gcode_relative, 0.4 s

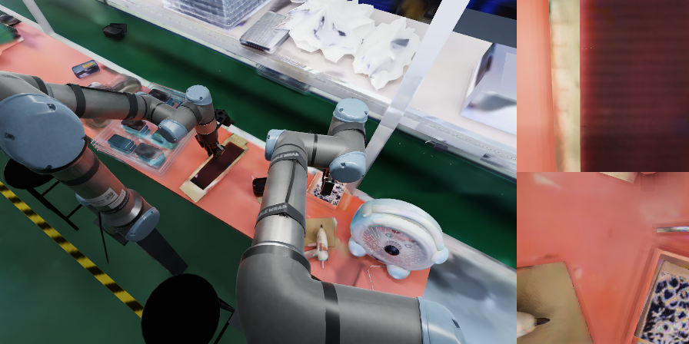R 409 -283 185, -3 -1 -100, 95 31 -3, 87. L 372 163 67, 0 0 -100, -7 -100 0, 27. Camera -85 -344 944, 46 29 -84, 53 -85 -1

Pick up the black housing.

T1 G91 G1 X-13.3 Y88.8 Z-46.4 A0.5 B-1.0 C9.3 S87.6
T2 G91 G1 X0.0 Y0.0 Z0.0 A0.0 B0.0 C0.0 S27.9
